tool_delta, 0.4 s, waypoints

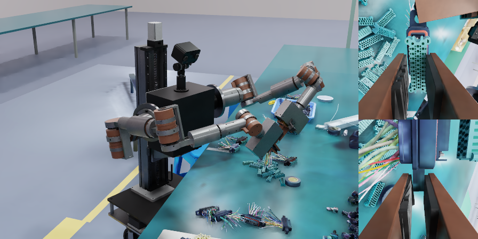R 394 720 1613, 57 68 47, 62 -72 30, 8. L 415 688 1678, -60 74 -30, -67 -67 -32, 13. Base. Camera 861, 0 34 94, 100 0 0

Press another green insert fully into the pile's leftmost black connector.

R500500500500500500492 L502498502500500500487
